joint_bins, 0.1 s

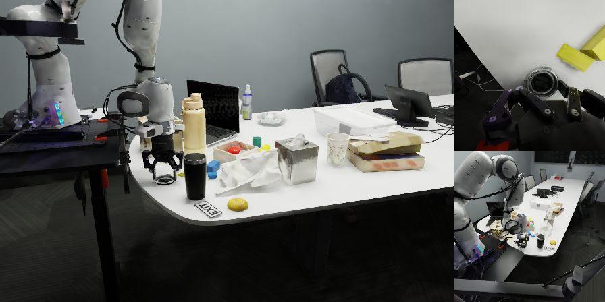R joints -28 48 -3 -143 -8 191 88, 336 -183 14, 0 0 -100, 94 -35 0, 70. Camera 231 -1378 559, 25 90 -35, 96 -27 0

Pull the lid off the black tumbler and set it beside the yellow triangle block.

129 128 128 127 128 129 128 255
